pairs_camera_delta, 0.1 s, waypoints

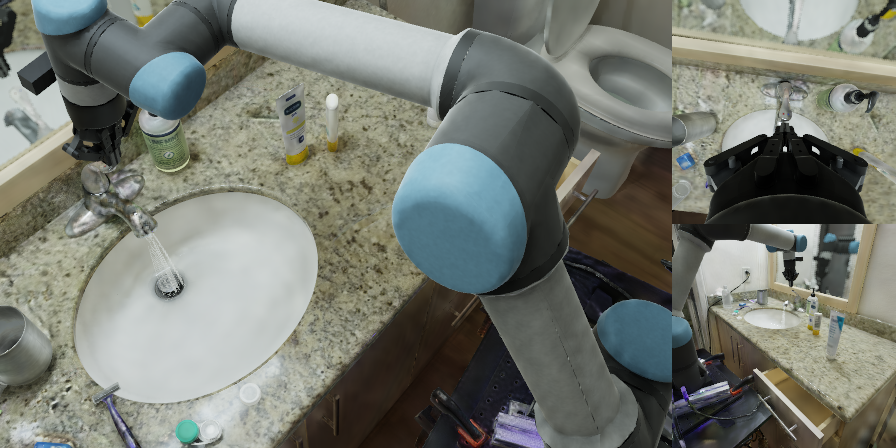R -329 -102 951, -14 48 87, 55 -69 47, 1. Camera 921, 0 -57 -82

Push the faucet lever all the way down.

position x=-19 y=-4 z=+18 rotation rx=-0.1 ry=-0.2 rz=+0.1 grip=-1
